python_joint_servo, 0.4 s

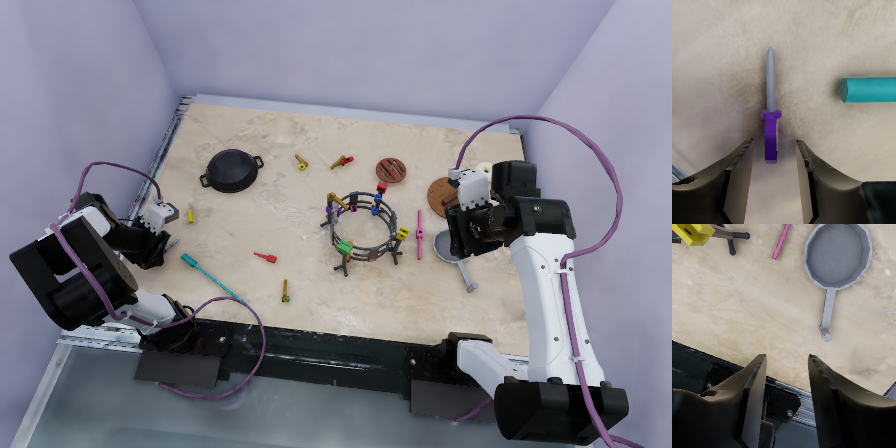R joints 2 64 68 -70 -10 -21, 214 -280 204, 38 17 -91, 42 -91 1, 34. L joints 43 83 40 -40 22 74, 188 439 20, 34 -20 -92, -52 -85 0, 35. Camera -118 -37 864, 47 3 -88, 10 -99 2
right.servo_j([0.034, 1.118, 1.182, -1.222, -0.167, -0.373])
right.gripper.move(0.034)
left.servo_j([0.745, 1.453, 0.704, -0.699, 0.390, 1.289])
left.gripper.move(0.035)

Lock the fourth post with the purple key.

left.servo_j([0.746, 1.457, 0.700, -0.693, 0.391, 1.290])
